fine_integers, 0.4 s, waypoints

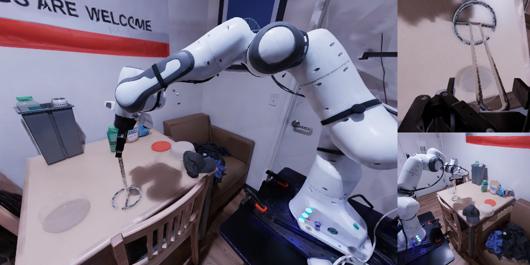R 618 479 269, 9 26 -96, -94 33 0, 80. Camera 7 574 620, 68 -60 -42, -64 -77 6
61821,47906,26855,-16795,23660,2359,8024

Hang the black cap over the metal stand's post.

61263,47066,29524,-16835,23707,2379,7960
